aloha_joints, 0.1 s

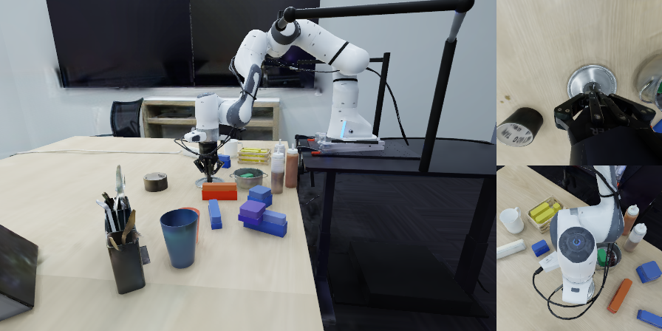R joints 6 60 22 -94 -36 148 -31, 571 303 18, 0 0 -100, -98 19 0, 4. Camera 282 1336 430, 12 -94 -31, -99 -12 0
[0.109, 1.051, 0.380, -1.647, -0.628, 2.581, -0.548, 0.04]

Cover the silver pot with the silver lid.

[0.107, 1.047, 0.383, -1.648, -0.627, 2.575, -0.549, 0.00]
